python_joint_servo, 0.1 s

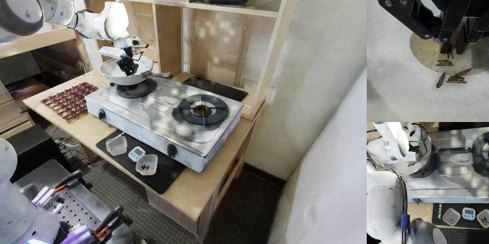R joints 38 43 -20 -77 15 118 12, 671 298 155, -1 -1 -100, 7 -100 1, 17. Camera 101 -466 624, 61 44 -65, 58 -81 -1
arm.servo_j([0.670, 0.759, -0.348, -1.344, 0.258, 2.058, 0.207])
arm.gripper.move(0.017)

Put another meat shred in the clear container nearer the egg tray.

arm.servo_j([0.662, 0.770, -0.341, -1.338, 0.265, 2.069, 0.176])
arm.gripper.move(0.011)
